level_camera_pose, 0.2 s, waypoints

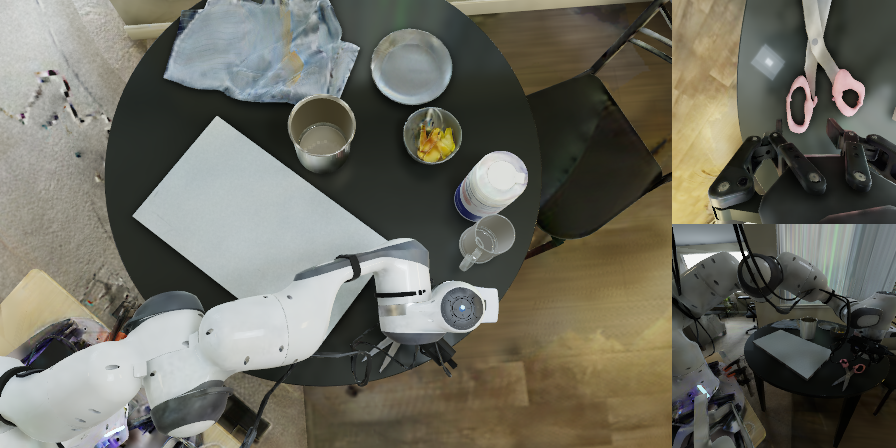R 235 1274 79, 9 99 9, -70 0 71, 60. Camera 1327, 0 98 19, 100 0 0
R559818270509599509430500571060

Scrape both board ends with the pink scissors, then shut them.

R559827269510599510429500571061
